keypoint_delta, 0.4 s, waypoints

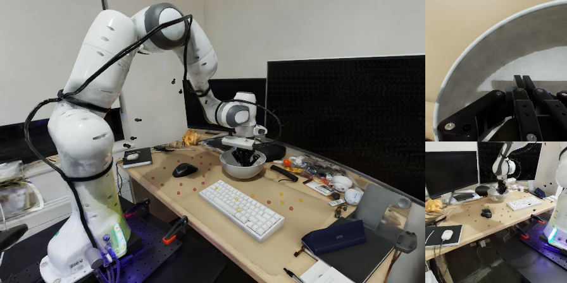R 132 460 880, 0 100 0, -82 0 57, 7. Camera 503, -1 34 94, 100 4 0

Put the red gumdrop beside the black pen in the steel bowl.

R498496500521501484481501512
